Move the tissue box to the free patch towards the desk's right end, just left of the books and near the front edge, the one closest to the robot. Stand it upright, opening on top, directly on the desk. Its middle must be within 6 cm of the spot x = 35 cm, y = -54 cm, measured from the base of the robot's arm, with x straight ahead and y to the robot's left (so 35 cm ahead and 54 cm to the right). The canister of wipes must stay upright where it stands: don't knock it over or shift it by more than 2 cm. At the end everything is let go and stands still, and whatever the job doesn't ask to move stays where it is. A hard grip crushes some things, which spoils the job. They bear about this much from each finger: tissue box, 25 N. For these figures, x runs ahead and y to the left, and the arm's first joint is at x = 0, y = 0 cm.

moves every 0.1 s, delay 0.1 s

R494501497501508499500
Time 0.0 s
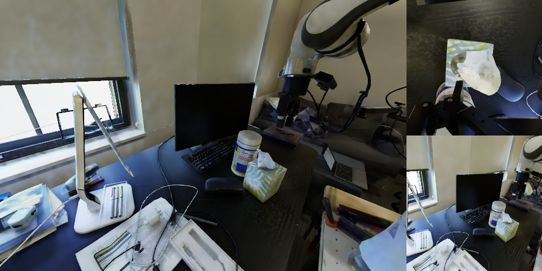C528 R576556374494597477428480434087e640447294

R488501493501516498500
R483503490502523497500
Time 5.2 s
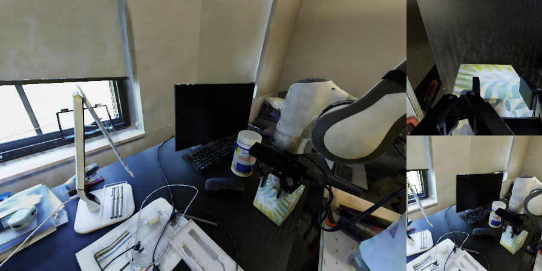C528 R564599342501600502435500576051e622446294

R498516495
R498513496
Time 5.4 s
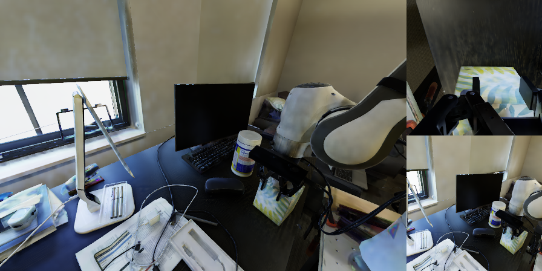C528 R565602342501600501435500576051e620446296

R499511498
R500510500
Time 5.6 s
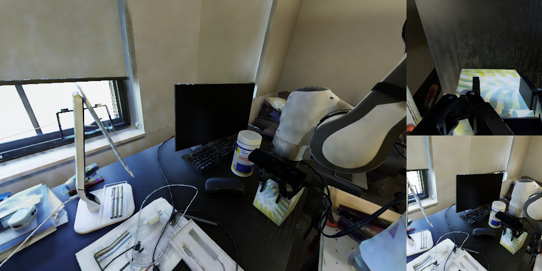C528 R565603341500600501436500577051e619447298

R501510501
R501509502
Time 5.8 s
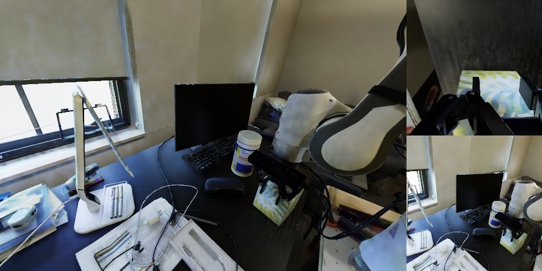C528 R564605341500600500436500577051e617447299

R501506502
R500504501
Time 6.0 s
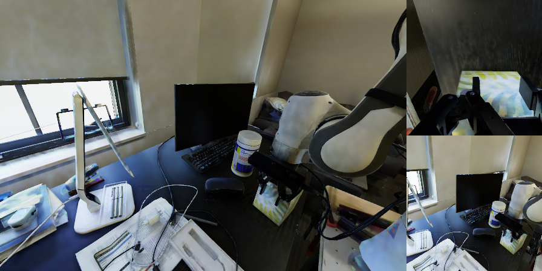C528 R565606341500600500436500577051e616447301

hold
hold
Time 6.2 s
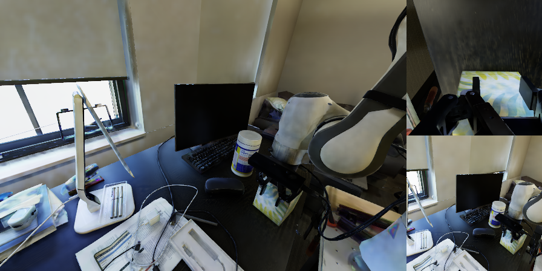C528 R565607341500600500436500577051e616447302

hold
hold
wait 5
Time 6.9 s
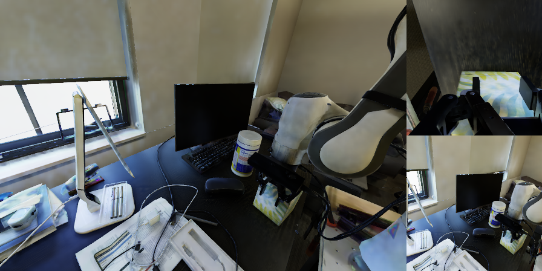C528 R565607341500600500436500577051e615447302

hold
hold
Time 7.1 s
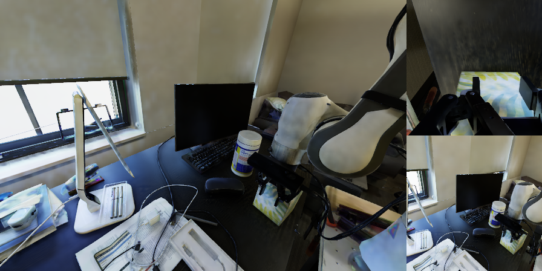C528 R565607341500600500436500577051e615447302

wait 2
R507500505499499500500
R514500509
R522500514499496500500
R528500517499493500500
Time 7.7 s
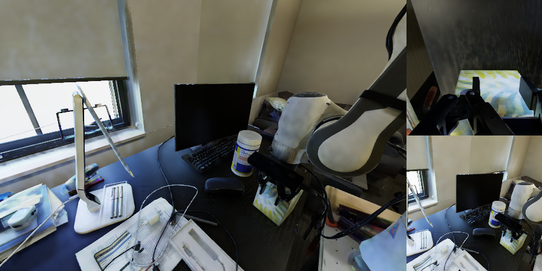C528 R566607343500600500436500577051e615447303

R536500521500490500500
R541499524500487501500
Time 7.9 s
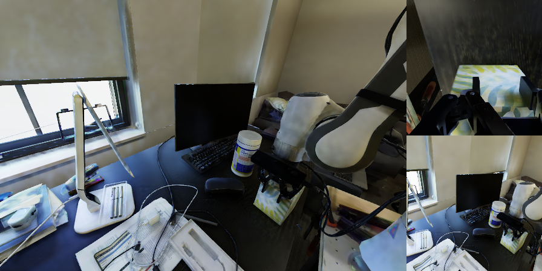C528 R569607346500600499434501576051e616447303

R535498520500489501500
R535497522501488501500
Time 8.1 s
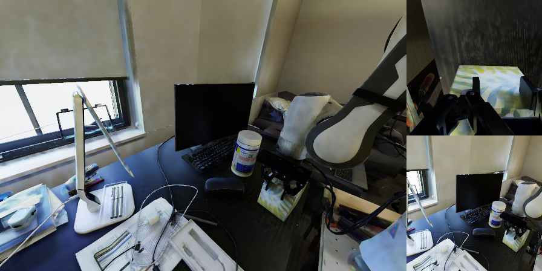C528 R576608350501600498430502572051e617447305

R535496524501487501500
R530496520501488501500
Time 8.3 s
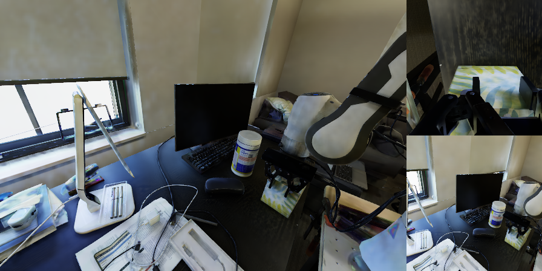C528 R579608353501600498428502569051e618447306

R532496523501488501500
R533497526501487501500
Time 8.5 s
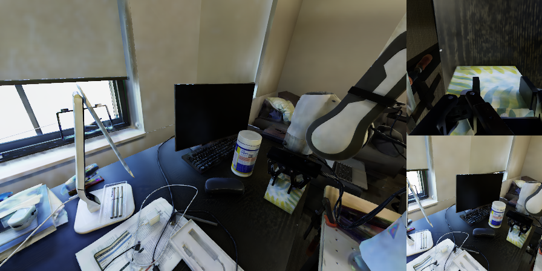C528 R583608356501600498425501566051e619447307

R527497522501488501500
R528497526501488501500
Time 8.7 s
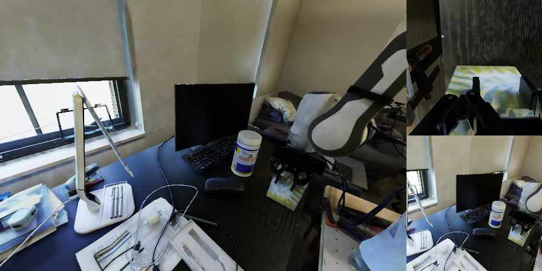C528 R588608360500600499421501562051e620447307

R528498530501487501500
R523498526500489501500
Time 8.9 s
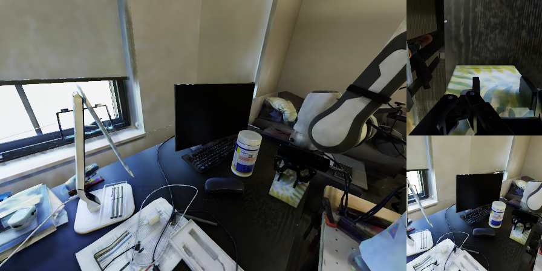C528 R592607364500600499418500557051e622447309

R525500530500488500500
R526501532499487500500
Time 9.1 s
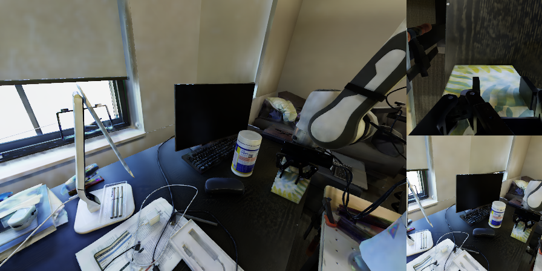C528 R595607368500600500416500554051e622447310

R522501527499488500500
R522501531499491500500
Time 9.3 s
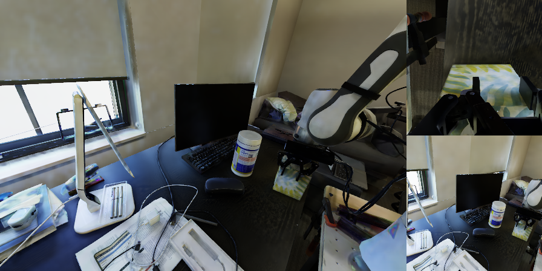C528 R599607373499600501413499549051e622448312

R522501534498493500500
R517501529498495500500
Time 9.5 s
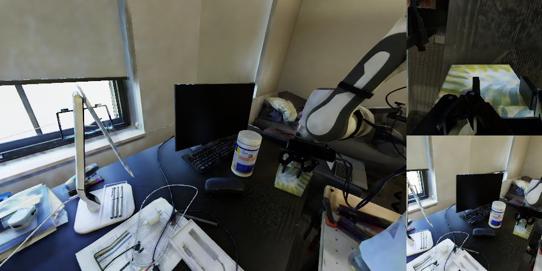C528 R602607377500600501412499547051e622448314

R517501532498496500500
R517502535498497500500
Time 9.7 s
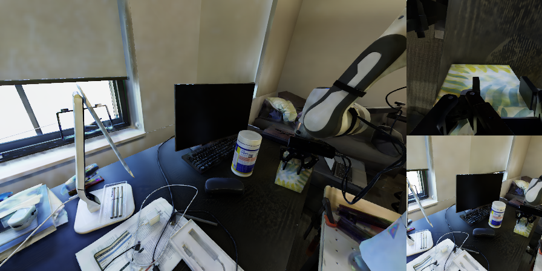C528 R605607382500600501411499545051e622449316

R514502529498498500500
R516502532498498500500
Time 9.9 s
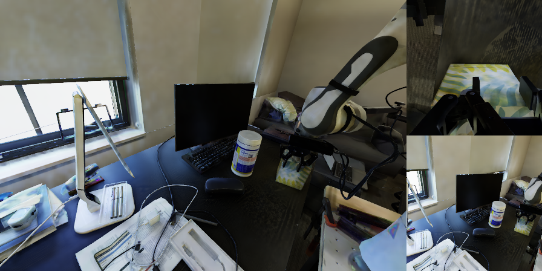C528 R607607387500600501411500545051e622450319

R517502535497498501500
R514501529497498501500
